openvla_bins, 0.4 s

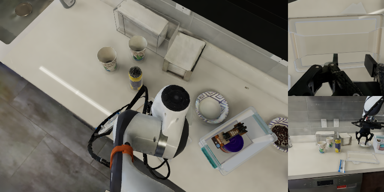R 50 104 824, -7 29 95, -59 -78 20, 51. Camera 959, 1 -33 -94

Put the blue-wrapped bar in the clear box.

92 126 136 128 129 124 164
